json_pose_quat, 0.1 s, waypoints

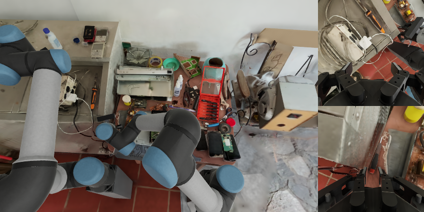R 281 296 30, 42 13 -90, 30 -95 0, 23. L 332 504 378, -1 0 -100, -67 -74 1, 85. Camera -135 -11 1067, 49 3 -87, 5 -100 0
{"right": {"position": [0.281, 0.296, 0.030], "rotation": [0.034, -0.963, -0.149, -0.223], "gripper": 0.023}, "left": {"position": [0.332, 0.504, 0.378], "rotation": [0.003, 0.934, -0.357, -0.004], "gripper": 0.085}}

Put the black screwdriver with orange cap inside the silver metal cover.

{"right": {"position": [0.285, 0.295, 0.026], "rotation": [0.034, -0.963, -0.148, -0.223]}}
